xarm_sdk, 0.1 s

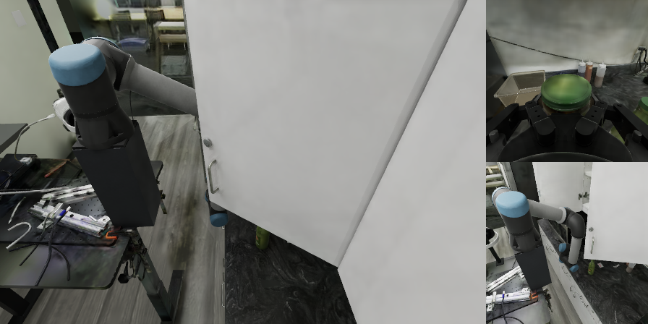R 539 123 216, 93 -22 -30, -24 -97 0, 76. Camera 356 -639 1037, 5 77 -64, 100 -7 0
arm.set_servo_cartesian([538.6, 122.8, 216.2, -179.2, -72.7, -14.3])
arm.set_gripper_position(758)

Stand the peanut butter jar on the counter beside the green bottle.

arm.set_servo_cartesian([508.7, 128.5, 156.2, -180.0, -72.2, -12.6])
arm.set_gripper_position(356)
